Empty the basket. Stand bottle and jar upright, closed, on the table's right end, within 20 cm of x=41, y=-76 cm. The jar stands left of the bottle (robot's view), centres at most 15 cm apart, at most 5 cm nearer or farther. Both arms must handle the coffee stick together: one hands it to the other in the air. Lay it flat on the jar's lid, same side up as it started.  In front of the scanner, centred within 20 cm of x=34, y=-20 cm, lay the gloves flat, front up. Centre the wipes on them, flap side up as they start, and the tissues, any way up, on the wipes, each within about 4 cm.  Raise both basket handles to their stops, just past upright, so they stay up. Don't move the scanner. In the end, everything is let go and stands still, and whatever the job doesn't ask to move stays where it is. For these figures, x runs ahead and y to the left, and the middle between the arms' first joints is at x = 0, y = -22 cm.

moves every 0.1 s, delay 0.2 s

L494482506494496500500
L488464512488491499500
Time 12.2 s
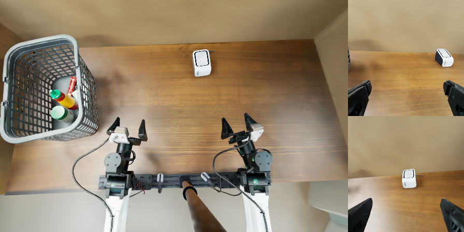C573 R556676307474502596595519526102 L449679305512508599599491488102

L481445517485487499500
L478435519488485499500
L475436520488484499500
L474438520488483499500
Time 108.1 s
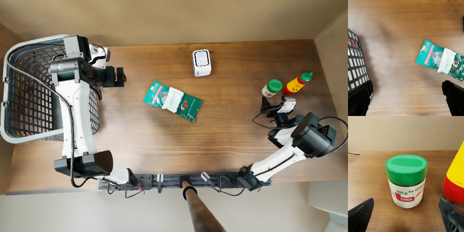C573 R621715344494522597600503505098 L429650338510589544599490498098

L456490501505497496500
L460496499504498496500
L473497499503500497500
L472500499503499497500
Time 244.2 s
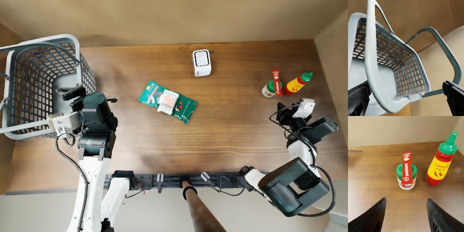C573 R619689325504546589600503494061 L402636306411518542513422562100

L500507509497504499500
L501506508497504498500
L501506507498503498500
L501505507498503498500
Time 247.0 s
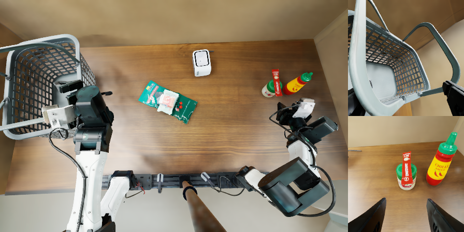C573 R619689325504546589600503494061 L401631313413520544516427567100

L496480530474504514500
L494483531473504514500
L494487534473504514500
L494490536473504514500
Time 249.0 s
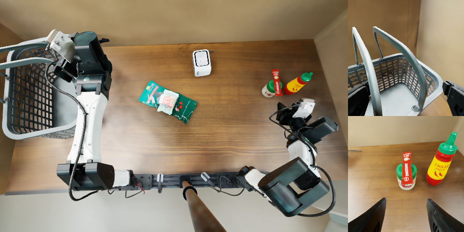C573 R619689325504546589600503494061 L398624347410516541541495591100

L500502504497502501500
L500502504497502501500
L500502503
L500502503
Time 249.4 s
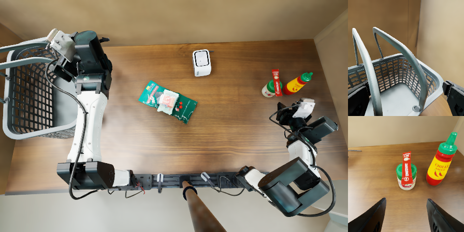C573 R619689325504546589600503494061 L397624347410516541541496591100

L500502502
L500502502
L500502502
L501502501
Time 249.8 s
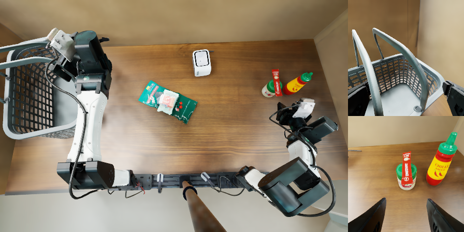C573 R619689325504546589600503494061 L397624347410516541541498591100

L501502501
L501502501
L501502501
L501502501
L501502501
L501502501
L501502501
L500502501
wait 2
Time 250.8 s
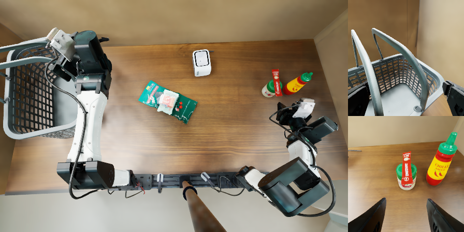C573 R619689325504546589600503494061 L397624347410516541541498591100

hold
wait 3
L502501495
L504501489
L516498483
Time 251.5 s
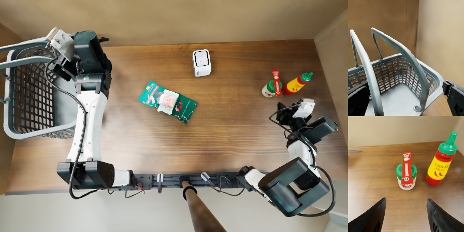C573 R619689325504546589600503494061 L397624348411516542542498591100

L524490477
L527481472505497500500
L517478474507495501500
L512479475507494501500
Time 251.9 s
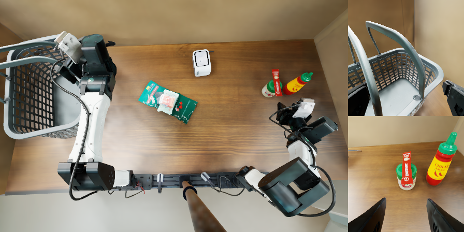C573 R619689325504546589600503494061 L402629347413520544546503589100

L510482476505494501500
L512482476505494501500
L510479477507494501500
L508476478508494502500
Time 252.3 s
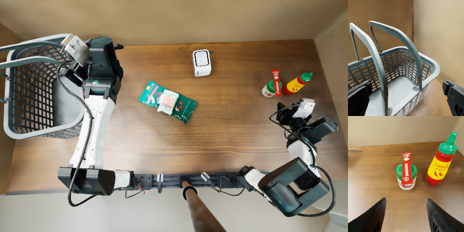C573 R619689325504546589600503494061 L408628344413521544546503589100

L507474478509494502500
L506475478508494502500
L506477478507495501500
L505477479507495501500
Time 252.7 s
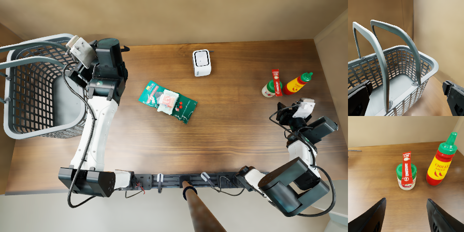C573 R619689325504546589600503494061 L411628343412520544545503589100

L503475481508495501500
L500473482508495501500
L499473483508495502500
L499473484509495502500
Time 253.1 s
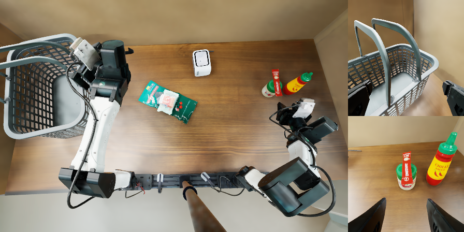C573 R619689325504546589600503494061 L413629341412521543545504589100

L499474484508495502500
L499475483507495502500
L499478486506496501500
L498485490504497501500
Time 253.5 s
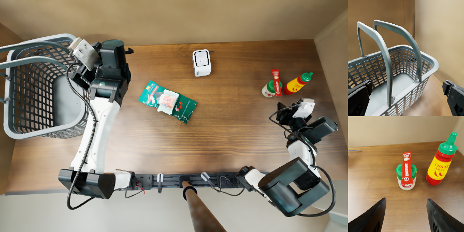C573 R619689325504546589600503494061 L413627340412520543544502590100

L499494496
hold
L501502502
L501502502
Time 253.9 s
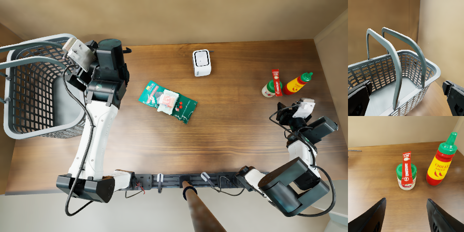C573 R619689325504546589600503494061 L412622337410516541541498591100

L501502502
L501502502
L501502502
L500502502
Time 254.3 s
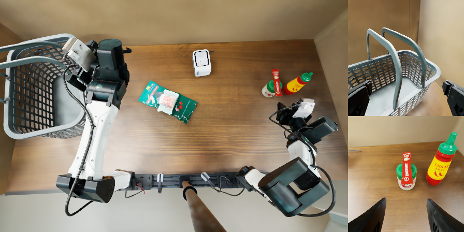C573 R619689325504546589600503494061 L412622337410516541541498591100

L500502502
L500502502
L500502502
L500502502
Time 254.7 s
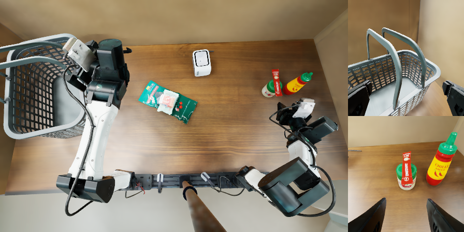C573 R619689325504546589600503494061 L412622337410516541541498591100

L500502502
L500502502
L500502502
L500502502
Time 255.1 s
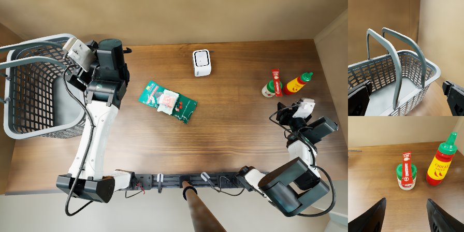C573 R619689325504546589600503494061 L412622337410516541541498591100

L500502502
L500502501
L500502501
done
